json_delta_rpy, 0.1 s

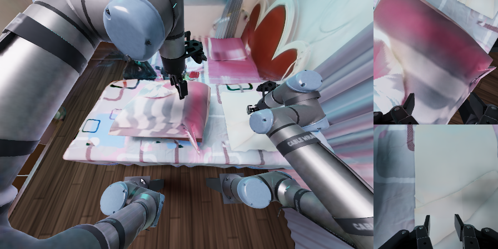R 407 -416 230, 24 -10 -97, -5 -99 9, 43. L 410 28 407, 1 -3 -100, -91 -42 0, 88. Camera 75 3 759, 44 -3 -90, -3 -100 2

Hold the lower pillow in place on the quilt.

{"right": {"position": {"x": 0.0, "y": -0.2, "z": -0.5}, "grip": 0.50}}
